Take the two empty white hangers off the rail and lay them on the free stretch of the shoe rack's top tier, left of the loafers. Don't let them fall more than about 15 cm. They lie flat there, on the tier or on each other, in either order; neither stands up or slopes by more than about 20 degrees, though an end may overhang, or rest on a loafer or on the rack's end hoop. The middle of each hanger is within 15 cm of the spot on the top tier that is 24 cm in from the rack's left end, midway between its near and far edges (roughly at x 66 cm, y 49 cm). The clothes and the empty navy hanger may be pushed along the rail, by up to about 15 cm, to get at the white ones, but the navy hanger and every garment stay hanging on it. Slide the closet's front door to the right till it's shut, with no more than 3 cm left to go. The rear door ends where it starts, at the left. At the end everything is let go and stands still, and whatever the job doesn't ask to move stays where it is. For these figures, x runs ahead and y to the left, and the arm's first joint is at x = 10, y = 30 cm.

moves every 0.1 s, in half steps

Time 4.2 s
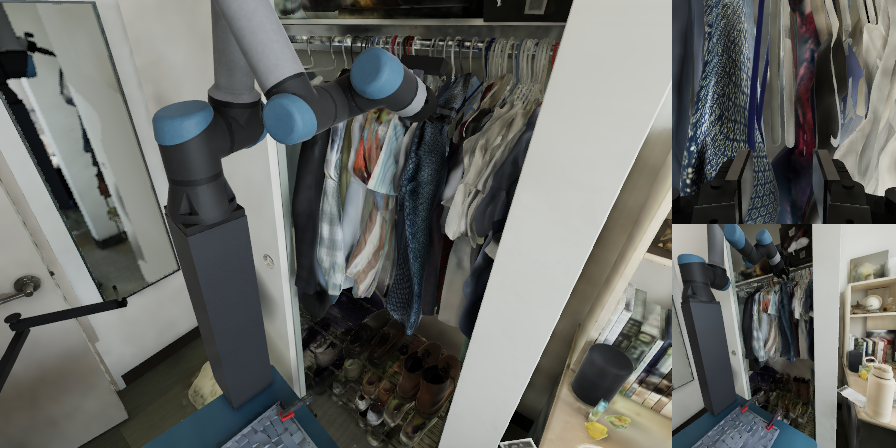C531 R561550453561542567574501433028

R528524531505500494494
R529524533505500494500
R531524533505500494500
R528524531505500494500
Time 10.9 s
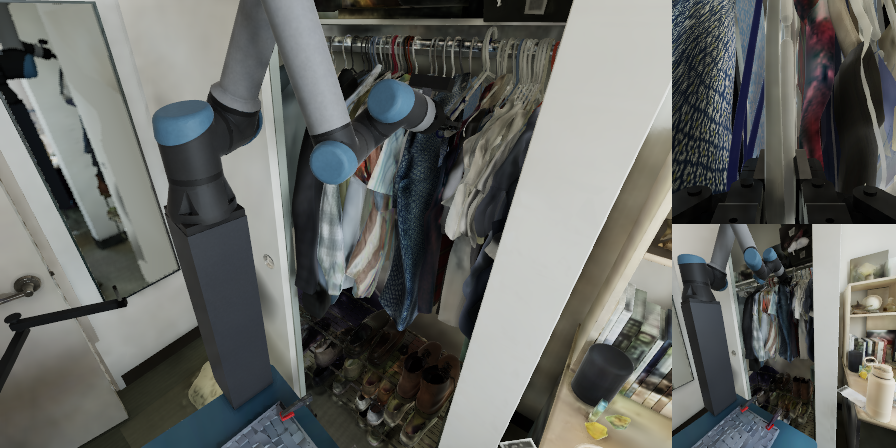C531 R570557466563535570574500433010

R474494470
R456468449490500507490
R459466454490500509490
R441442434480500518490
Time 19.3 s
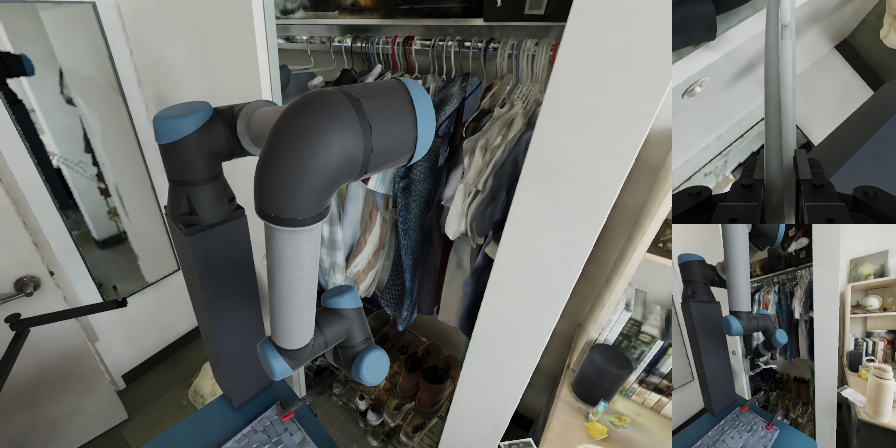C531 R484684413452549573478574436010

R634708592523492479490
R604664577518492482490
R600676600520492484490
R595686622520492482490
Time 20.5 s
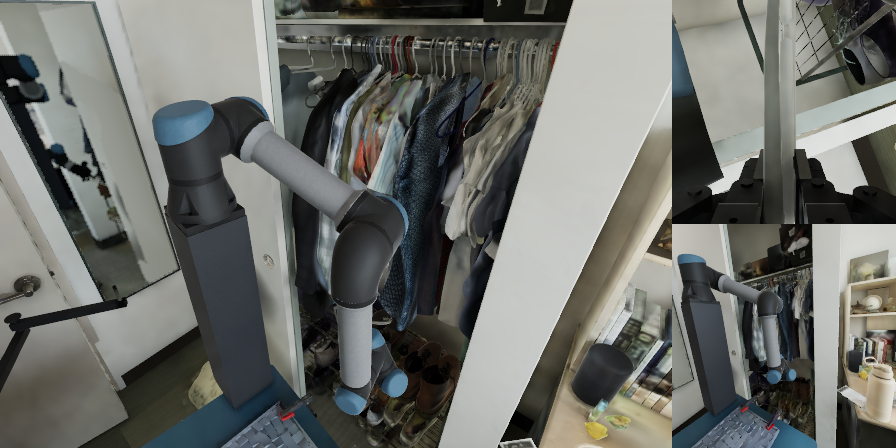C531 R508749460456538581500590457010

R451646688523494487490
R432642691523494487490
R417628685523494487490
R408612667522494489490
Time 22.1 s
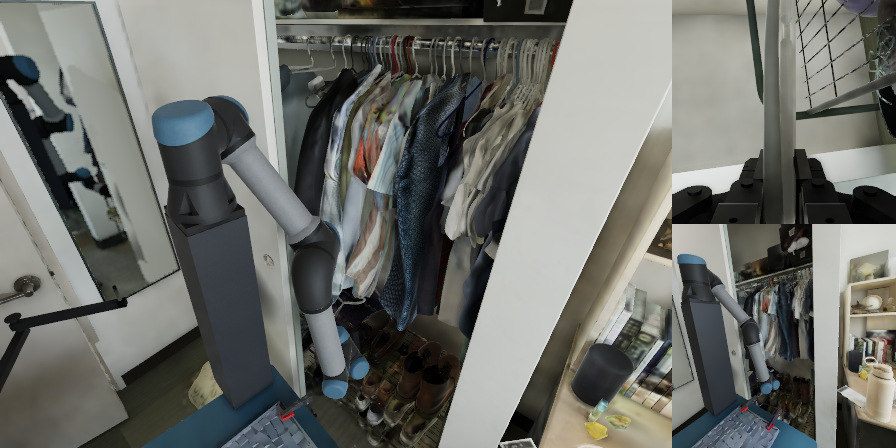C531 R487778502455527585511596475010

hold
hold
hold
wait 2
R498508501498498499540
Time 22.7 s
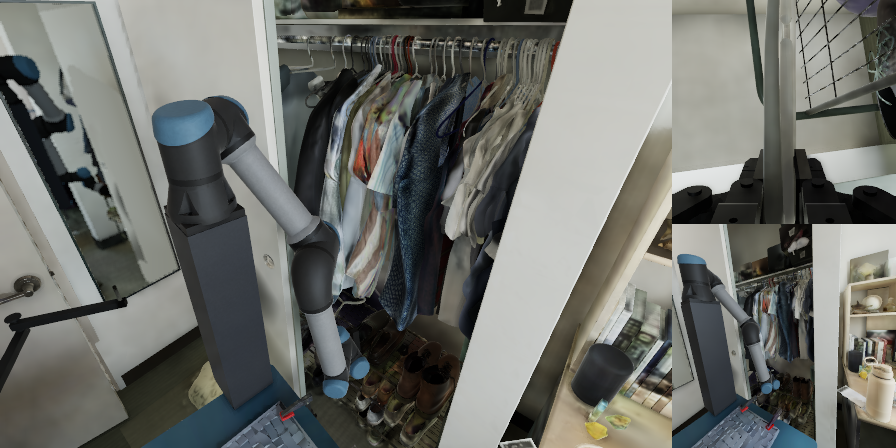C531 R487778502455527585511596475010

R499516502493498498540
R497528505484496494540
R496538507474494491540
R496540507469492488540
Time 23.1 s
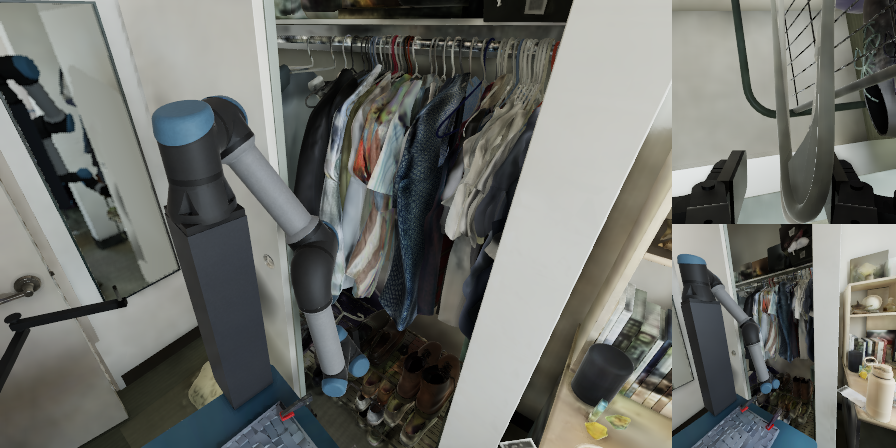C531 R486781503455532583513595470043

R497542509467490487533
R498544509464490486521
R499544511464490484520
R501546510464492484509
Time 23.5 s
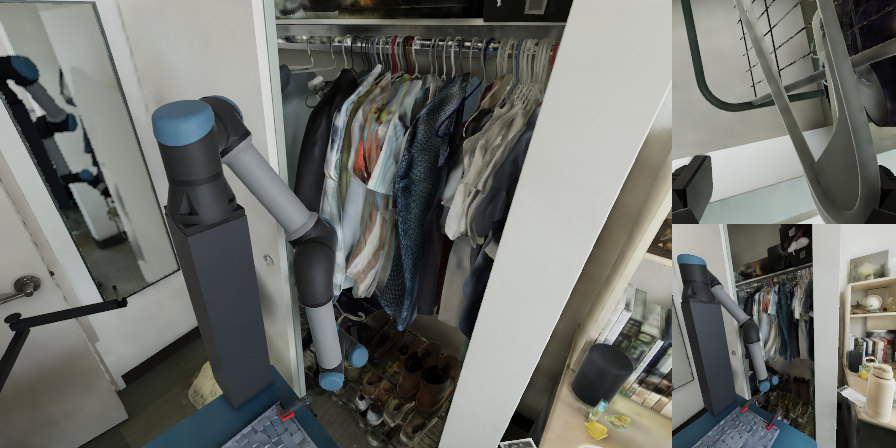C531 R485786504453546576519589458069

R502546512463492482500
R502546512463492482500
R501536510471494486500
R496530507468492482500
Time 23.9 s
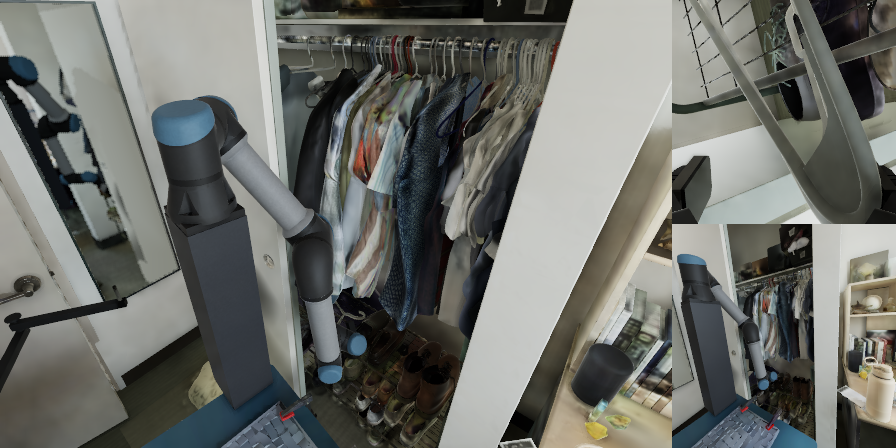C531 R485792506455560566527580446070

R495524506463492480500
R500520492459494475500
R506516477455496469500
R512512476463498473500
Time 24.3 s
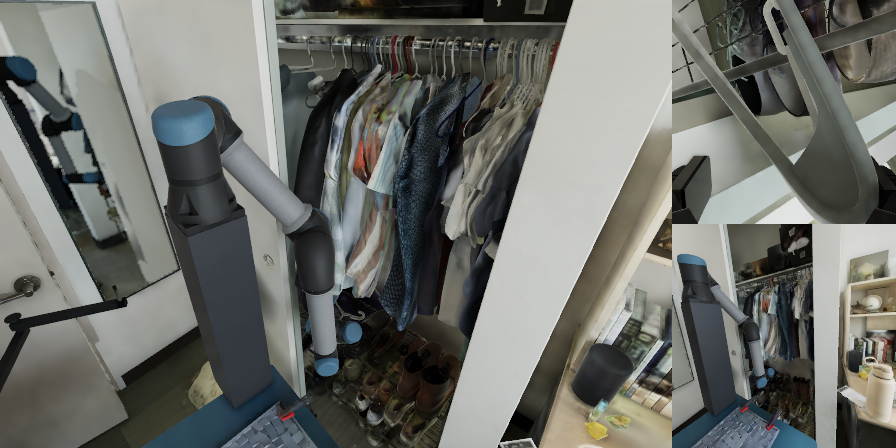C531 R484795505459573554535568435070

R516512468467498474500
R517514466470500478500
R520516463472500477500
R519516465475500480500
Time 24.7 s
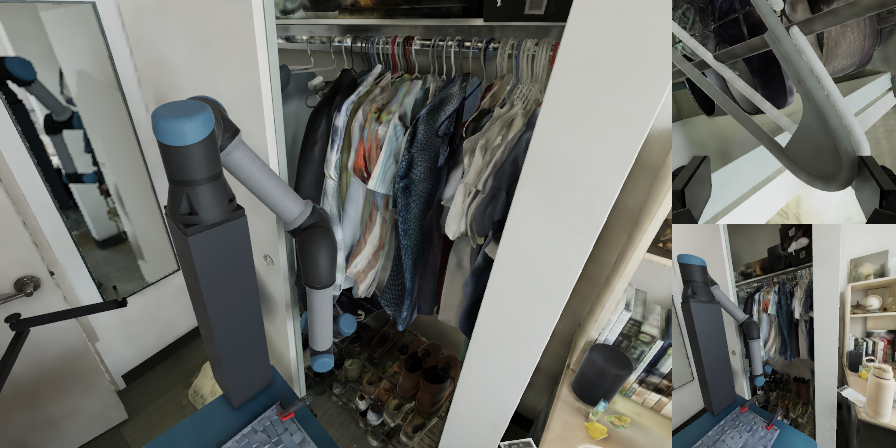C531 R484797501466583544541555428070

R509470453493500492500
R501424441509502502500
R493382429522502512500
R489354420532504516500
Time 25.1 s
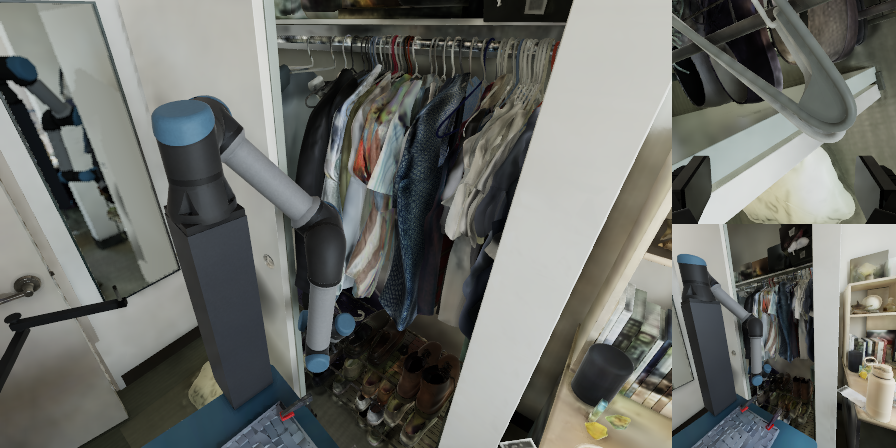C531 R484791494467583544541555428070

R485338415537504518460
R489370434529504514460
R487366435530504516460
R482360441532504518490
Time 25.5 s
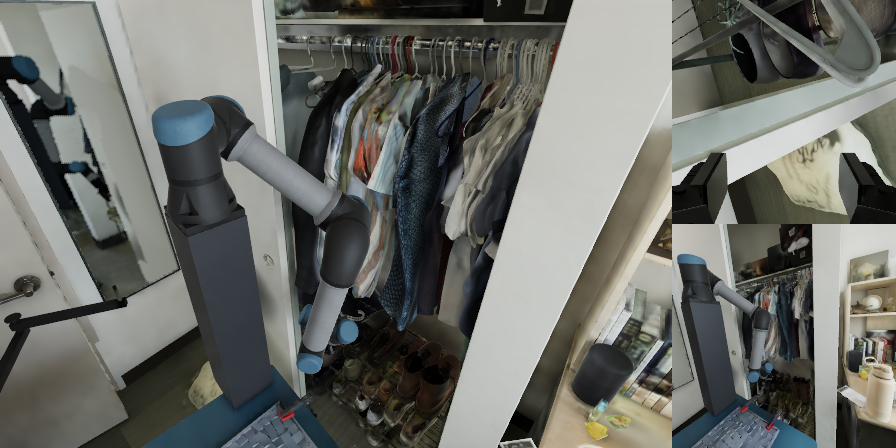C531 R481774486461574555536567435047

R478344440537504520460
R468330449542504521460
R476364461534504517470
R470358469536506516470
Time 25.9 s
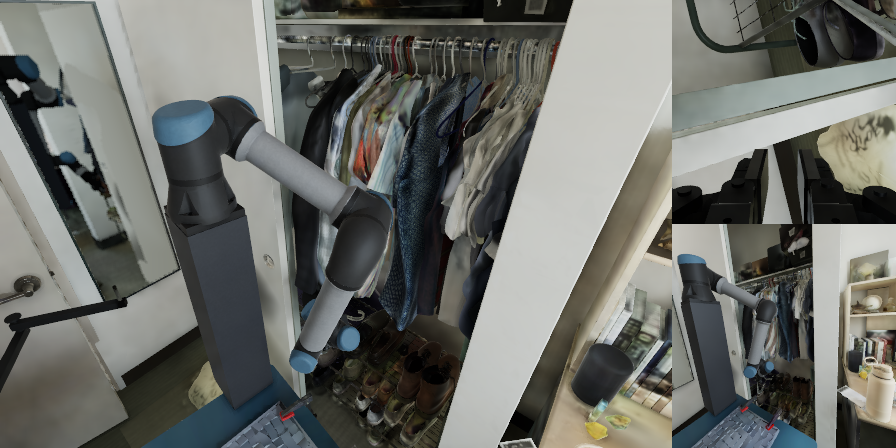C531 R477756480456561566529579446009

R463354482539506518484
R455340490542506521500
R445328506546506522500
R440322516549506523500
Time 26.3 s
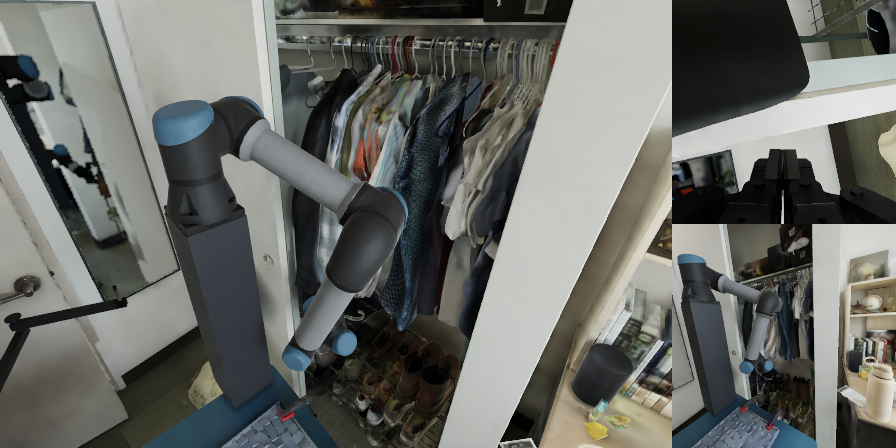C531 R471739479453545576520589460001

R455362516539506518499
R452360521539506518499
R449358526539506518499
R442346530544506520499
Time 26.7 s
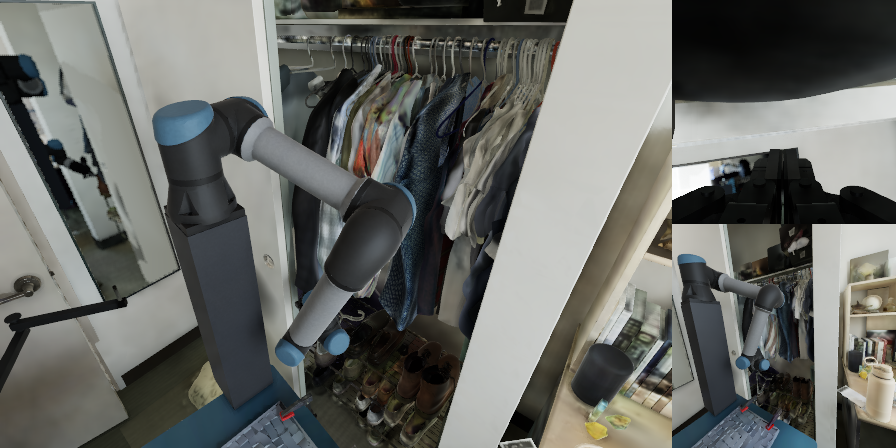C531 R464721482452527583512596475001

R437334533546506522499
R433326534549508523499
R451364525537506518499
R452364527536506516499
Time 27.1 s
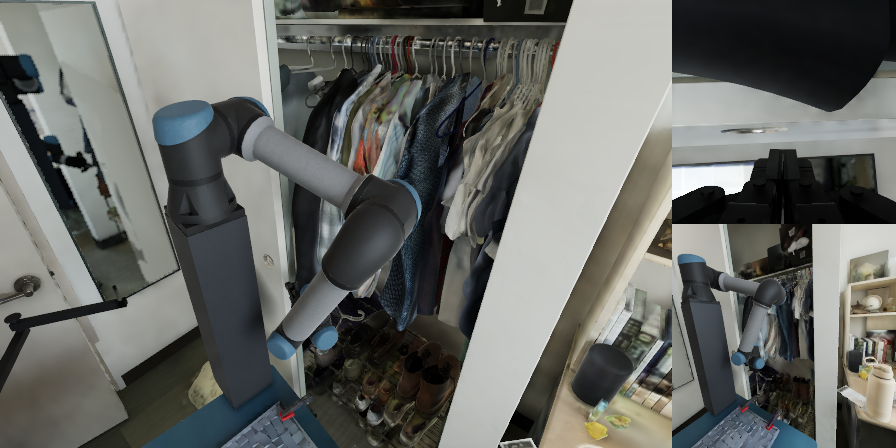C531 R456703486452507588502600494001

R452360529534506517499
R448346534536506516499
R445334539536506516499
R446326543536508516499
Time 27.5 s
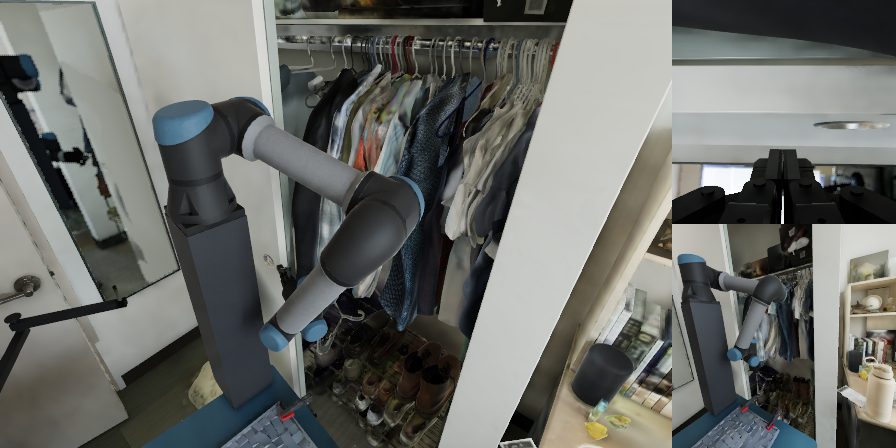C531 R450685490454490588495600508001

R460364533527506513499
R463364538524506512499
R464360540522506510499
R462346549521506508499
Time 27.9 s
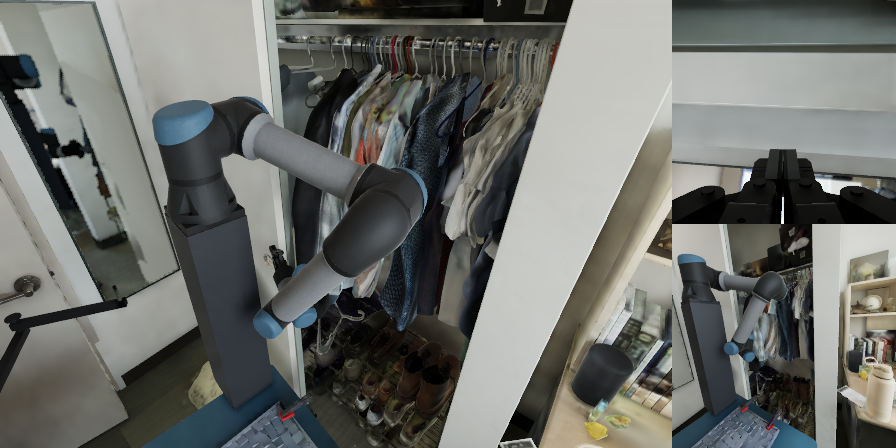C531 R444668495457478588490598520001

R460334554519506509499
R461326558519506509499
R469366545514504506499
R469364545514504506499
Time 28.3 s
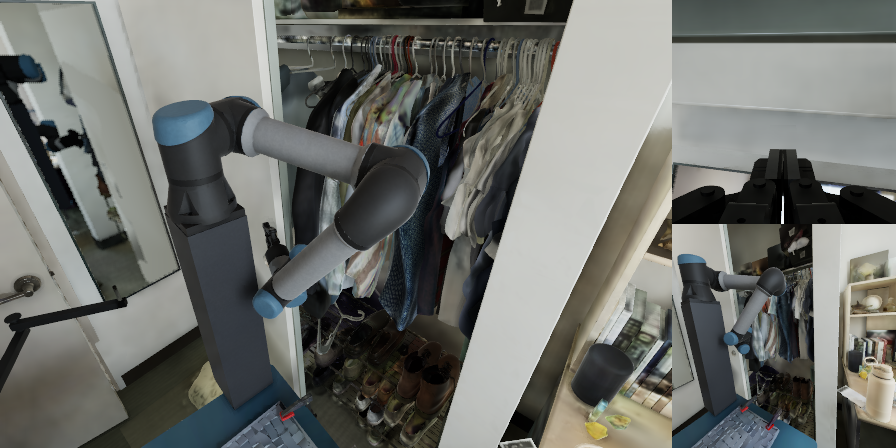C531 R440649501460469586487595528001

R478404532509504503499
R485432521507502502499
R493460512
R497478505
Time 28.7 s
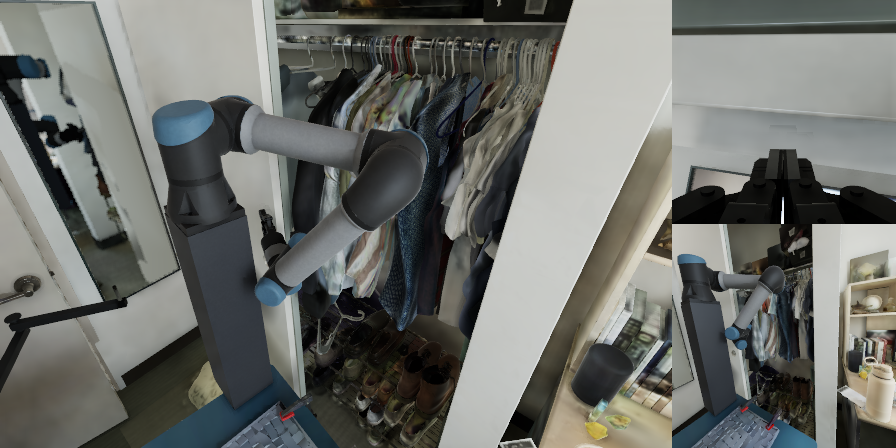C531 R437640504462466586486594531001

R501488502
R501494502
hold
hold
